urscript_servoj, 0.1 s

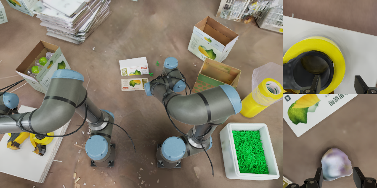R joints -71 -96 -129 -45 92 63, 438 -186 59, 0 1 -100, -71 -71 0, 52. L joints -5 -100 -105 -66 91 -5, 176 710 162, 0 0 -100, 100 -1 0, 54. Camera -231 -43 1269, 46 1 -89, 1 -100 -1
servoj([-1.2431, -1.6751, -2.2585, -0.7795, 1.6028, 1.1056]) # right
rq_move(105) # right
servoj([-0.0900, -1.7470, -1.8403, -1.1504, 1.5838, -0.0789]) # left
rq_move(97) # left

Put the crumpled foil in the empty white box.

servoj([-1.2360, -1.7013, -2.2812, -0.7312, 1.6032, 1.0657]) # right
rq_move(11) # right
rq_move(99) # left
